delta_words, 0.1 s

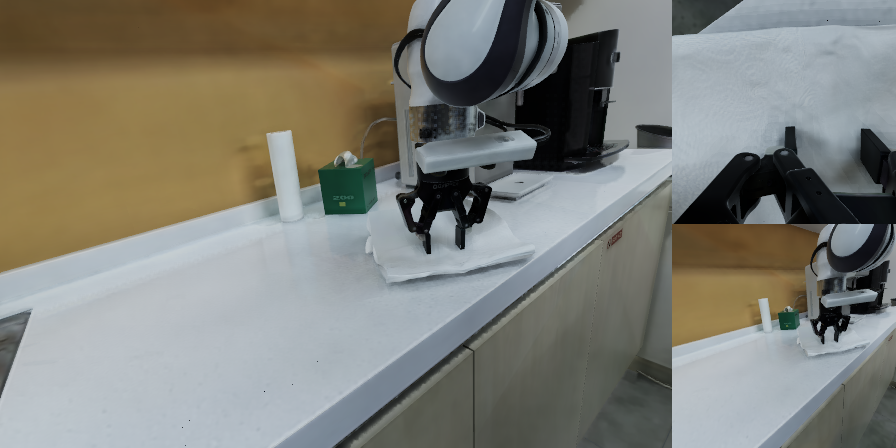R 143 225 491, -1 100 4, -100 0 -6, 46. Camera 242, -4 32 95, 99 14 0

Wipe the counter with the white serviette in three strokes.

R right 48 down 22 away 25 tipnear 2 ccw 1 close 1
